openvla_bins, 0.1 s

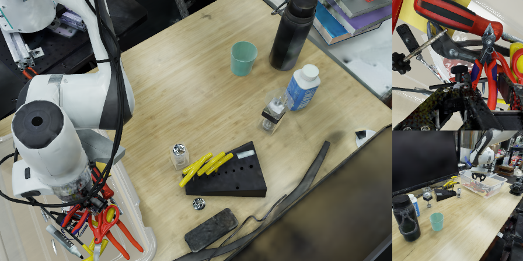R -251 167 759, -10 52 85, 86 47 -19, 38. Camera 823, 1 -45 -89

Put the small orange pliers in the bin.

128 128 128 128 128 128 22
